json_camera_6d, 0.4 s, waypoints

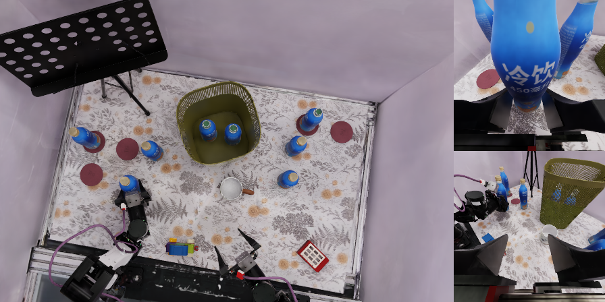R 5 273 1247, -60 -78 20, 80 -60 6, 86. L -337 119 1450, -27 -93 24, 96 -26 10, 52. Camera 1547, 0 -14 -99
{"right": {"position": [0.005, 0.273, 1.247], "rotation": [-0.069, -0.197, -0.978, 0.800, -0.596, 0.064], "gripper": 0.086}, "left": {"position": [-0.337, 0.119, 1.450], "rotation": [0.035, -0.260, -0.965, 0.961, -0.256, 0.104], "gripper": 0.052}}

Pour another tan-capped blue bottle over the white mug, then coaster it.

{"right": {"position": [0.006, 0.273, 1.275], "rotation": [-0.107, -0.277, -0.955, 0.818, -0.570, 0.073], "gripper": 0.087}, "left": {"position": [-0.200, 0.158, 1.405], "rotation": [0.061, -0.226, -0.972, 0.872, 0.485, -0.058], "gripper": 0.012}}
